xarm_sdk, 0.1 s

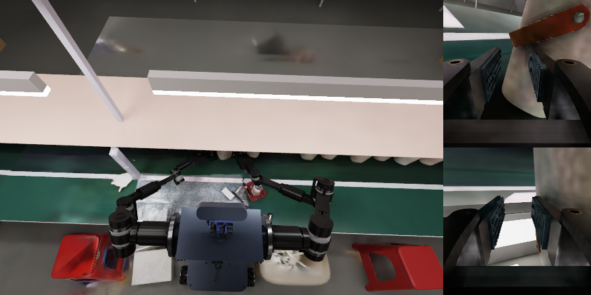R 651 -104 78, 86 36 -36, -34 93 10, 29. L 646 64 75, 65 -72 -23, -66 -69 30, 29. Camera -90 9 1422, 48 0 -88, 3 -100 2
right.set_servo_cartesian([650.6, -103.9, 77.5, 165.0, 68.1, -173.7])
right.set_gripper_position(292)
left.set_servo_cartesian([646.0, 64.4, 74.8, 126.9, -67.8, 7.1])
left.set_gripper_position(289)

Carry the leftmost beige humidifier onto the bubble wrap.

right.set_servo_cartesian([649.6, -99.8, 76.7, 164.8, 68.0, -174.0])
right.set_gripper_position(298)
left.set_servo_cartesian([646.4, 60.9, 75.4, 127.2, -67.9, 7.0])
left.set_gripper_position(301)
